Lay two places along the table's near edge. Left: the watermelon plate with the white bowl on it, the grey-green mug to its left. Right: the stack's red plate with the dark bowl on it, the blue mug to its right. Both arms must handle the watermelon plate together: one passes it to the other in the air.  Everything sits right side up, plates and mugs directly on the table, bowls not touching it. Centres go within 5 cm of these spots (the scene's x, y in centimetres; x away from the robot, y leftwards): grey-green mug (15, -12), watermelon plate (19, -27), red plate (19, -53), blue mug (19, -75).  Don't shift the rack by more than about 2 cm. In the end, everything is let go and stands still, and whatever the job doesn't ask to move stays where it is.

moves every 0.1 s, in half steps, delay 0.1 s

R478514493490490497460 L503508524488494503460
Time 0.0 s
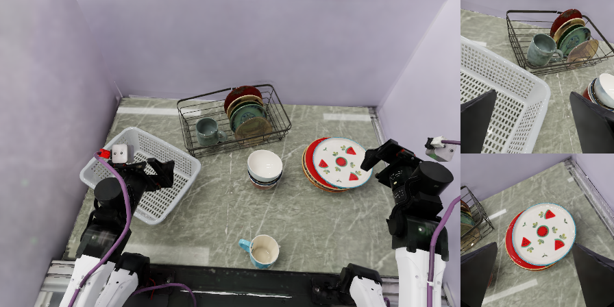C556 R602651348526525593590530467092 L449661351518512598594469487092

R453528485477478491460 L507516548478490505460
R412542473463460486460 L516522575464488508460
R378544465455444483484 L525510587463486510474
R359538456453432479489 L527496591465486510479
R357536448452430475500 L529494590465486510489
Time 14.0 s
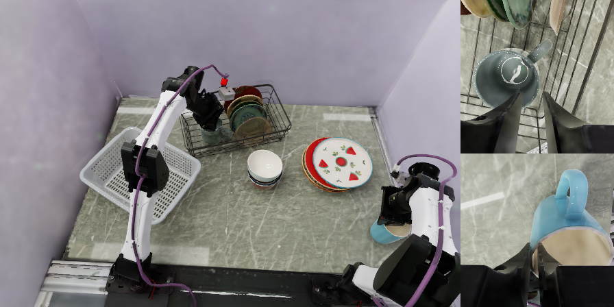C556 R617705325506597523595501470022 L485691408554580526547497412028

L498492502
L498492502
L498494502
hold
R496476492496502502500 L514512507502498500500
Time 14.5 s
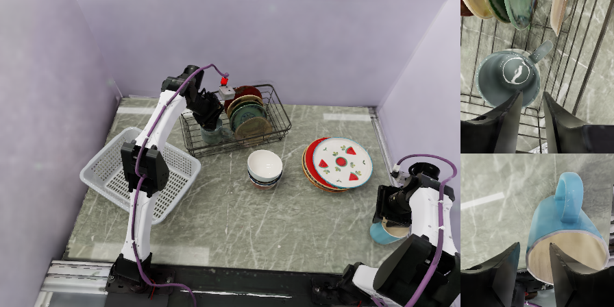C556 R617705325507597523595501470038 L485690408554580527547498412028

R491452484494502504500 L531524514506498498500
R490406495496504496500 L533544514
R490372509499506486500 L529562510
R466388534503496476500 L512570507500498498500
R441420549502488472500 L500568508500496500500
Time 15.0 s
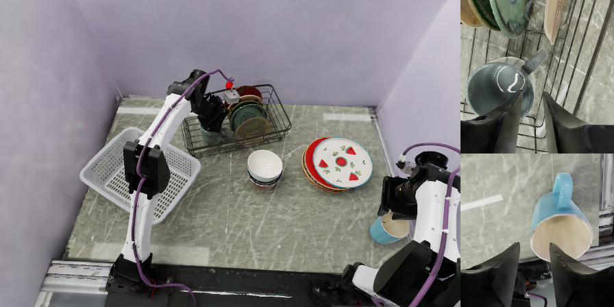C556 R616691329510596526596498472038 L489695408554580527546499411028

R419470555500482468500 L499546510
R419490561500482464500 L499528512
R422496575506482458500 L501512512
R423498593511480453500 L501510510
R414496611515474451500 L500512506
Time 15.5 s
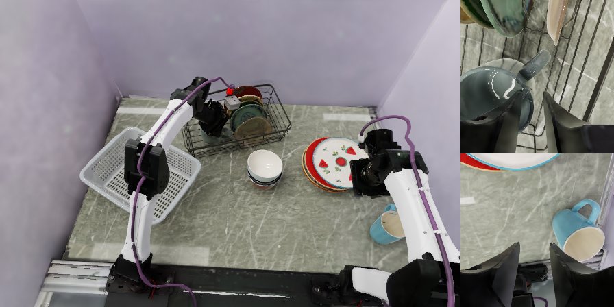C556 R597686340521593531598479496038 L490700408553580527547499412028

R405490624519470449500 L498514504
R397486630523466449500 L498514502
R393486632523464449500 L498512500
R415512625524470459500 L498508500
R439536620522474469500 L498506500
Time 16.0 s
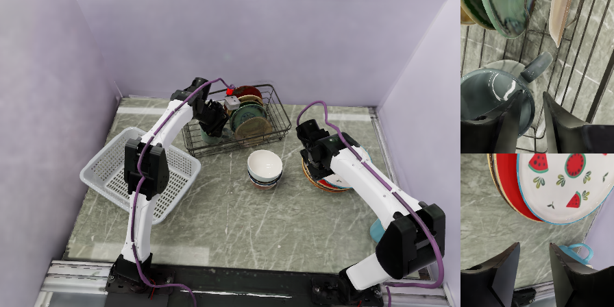C556 R573688360533584544586454524038 L490701409553580528547499412028

R491550583517488479500
R525550555513498483500
R534532528509504487500
R531518516507506490500
R525504515506506492500
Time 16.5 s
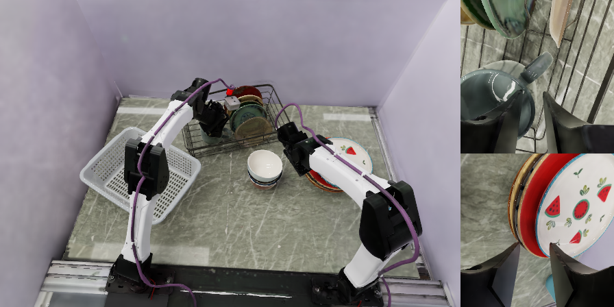C556 R568697371534579551579446530038 L490702409553580528548499412028

R521504511506506492500
R520506505504506492500
R520508505502508492500
R518508503502506492500
R514506501500504494500
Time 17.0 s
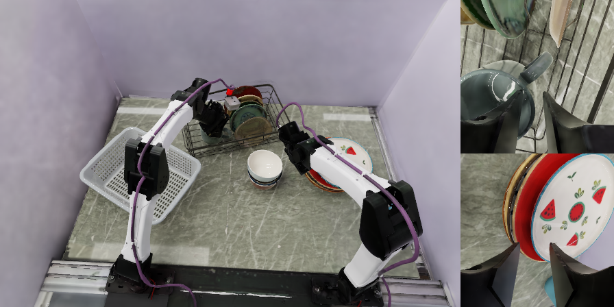C556 R570697372536577553578444528038 L490702409553580528548499412028

R508504500
hold
hold
hold
hold
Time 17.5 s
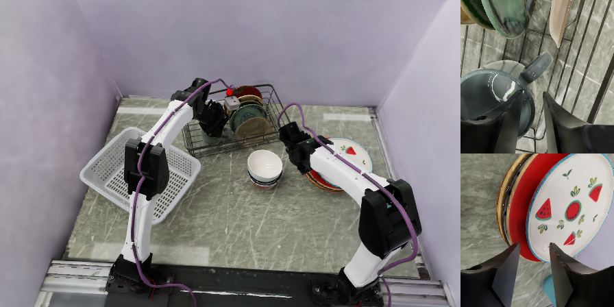C556 R571697373539576553577442526038 L490702409553580528548499412028

L500500500498500500472
L500500500498500500472
L500500500498500500482
L500500500500502500494
L500500500500502500494
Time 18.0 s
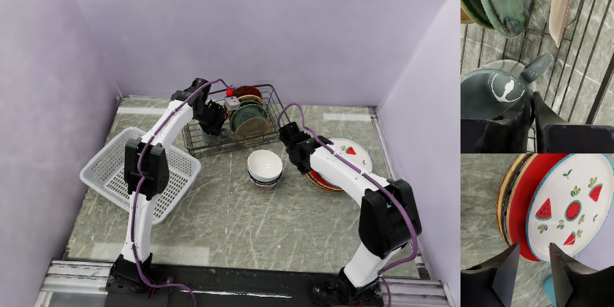C556 R571697373539576553577442526038 L490702408553580528548499412007

L502500500500502500494
R502520508502498502500 L498466498504502498494
R507538518506498506500 L494432494510504495494
R515552521506498506500 L488378493518502491494
R519554525506496506500 L486326497529502486494
R517546525506498506500 L482280499539482484494
R517542523504498506500 L478254501545462483494
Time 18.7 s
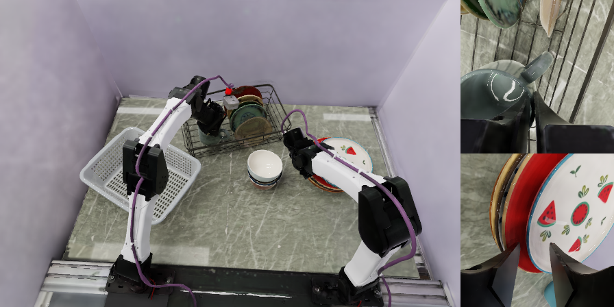C556 R576705373540575552577441526038 L488695405552581526548497412007

R505528518502498508500 L494290464537434484494
R495524510500496508500 L508340431525410487494
R486520505498496508500 L530404390513396487494
R484520501496496508500 L551440367507388484494
R484520499496496508500 L534468364507384482494
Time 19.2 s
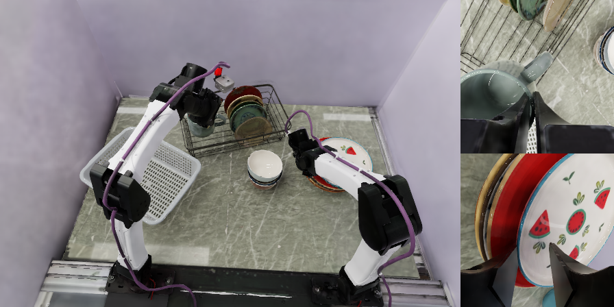C556 R580707376541573554576440523037 L488667389538576553577505437007

R484520499496496508500 L502480364509378481494
R486520499496496508500 L458494368511378483494
R488518499496498508500 L430504366511380485494
R490518499496498508500 L406520367509384487494
R488518499496498508500 L396530364508390492494
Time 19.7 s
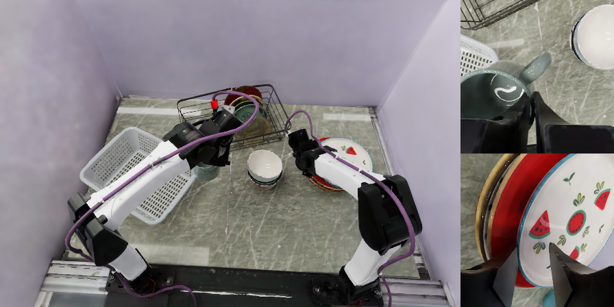C556 R580707376541573555576440523037 L492668356508578562599499489008

R488518499496498508500 L398544370506400494494
R488516497496498508500 L401554373504408498494
R490516497496498506500 L416574399504428504494
R490516495496498506500 L429592422506446508494
R492516494494498506500 L448606461511464509494
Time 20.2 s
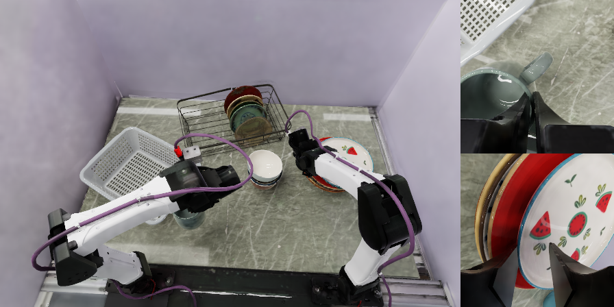C556 R580708376541573555576440523037 L479678328482582555593497535008

R492516494494498506500 L465614490513478509494
R492514494494498506500 L481608511514488507494
R492514494494498506500 L491602519516494505494
R492514494494498506500 L495574520516498505494
R490514495494498506500 L493554520516500507494
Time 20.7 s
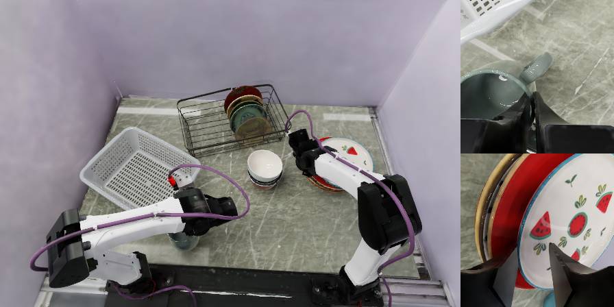C556 R580708376541573555577440523037 L473700322473582550588501547008

R490514495494498506500 L495534520514500507494
R490514495494498506500 L491530519515500509494
R492514494494498506500 L485528517513502513494
R492514494494498506500 L481528515511502515494
R492514494494498506500 L481522511509502516494
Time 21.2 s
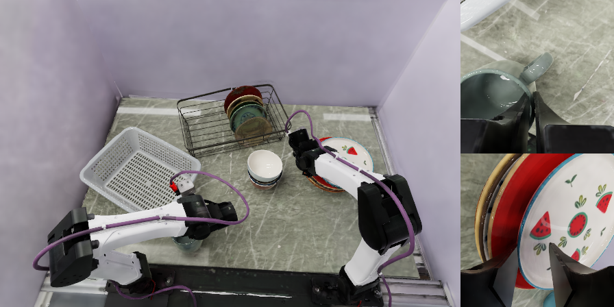C556 R580708376541573555577440523037 L474706322475582551588497547008

R490514495494498506500 L482516507507500514494
R490514495494498506500 L480512507507500514494
R490514495494498506500 L480510507507500514494
R492514494494498506500 L480510507507502514494
R492514494494498506500 L478510507507502516494
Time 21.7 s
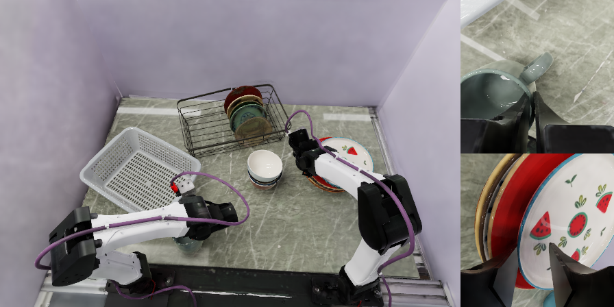C556 R580708376541573555577440523037 L475707323475582551588497548007

R492514494494498506500 L478510507507502516494
R492514494494498506500 L478510507507502516494
R490514495494498506500 L480508507507502514494
R490514495494498506500 L484502507507502510494
R490514495494498506500 L490498507504500506494
R492514494494498506500 L494498504
R492514494494498506500 L496498502
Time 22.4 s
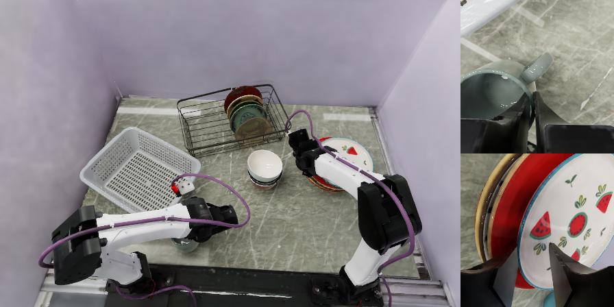C556 R580708376541573555577440523037 L472708323471579554588501547007

R492514494494498506500
R490514495494498506500
R490514495494498506500
R490514495494498506463 L498500498500500500522
R492514494494498506463 L498500498500500500522
